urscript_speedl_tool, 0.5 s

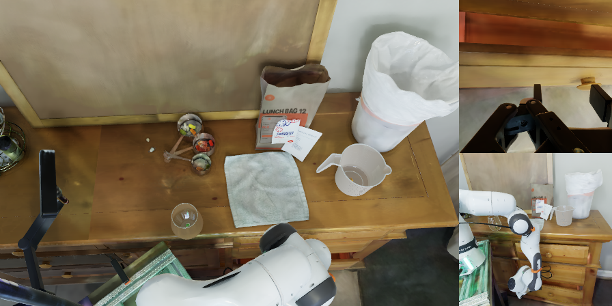R 179 1609 261, 26 80 55, 96 -29 -3, 54. Camera 1871, 0 89 45, 100 0 0

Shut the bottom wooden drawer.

speedl(in_tool([0.061, -0.007, 0.038, 0.00, 0.00, 0.00]), a=5)
rq_move(95)
